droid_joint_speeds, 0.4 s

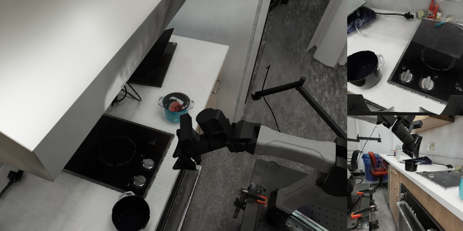R joints 15 73 69 -29 -19 -11, 342 142 132, 68 52 -52, 60 -80 -1, 41. Camera 68 515 883, 40 -52 -75, -79 -61 0

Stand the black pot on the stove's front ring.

[0.13, 0.33, 0.24, 0.06, -0.25, -0.19, 0.36]
